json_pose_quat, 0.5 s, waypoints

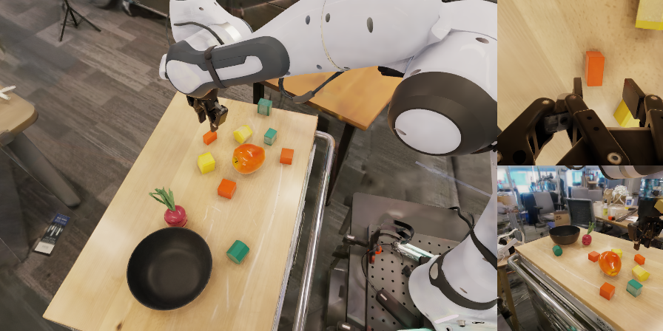R 645 -229 74, 0 0 -100, -88 48 0, 45. Camera 384 329 722, 15 -57 -81, -97 -26 0
{"arm": {"position": [0.645, -0.229, 0.074], "rotation": [0.002, -0.512, 0.859, -0.001], "gripper": 0.045}}

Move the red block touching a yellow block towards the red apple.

{"arm": {"position": [0.646, -0.232, 0.020], "rotation": [0.001, -0.510, 0.860, -0.002], "gripper": 0.046}}
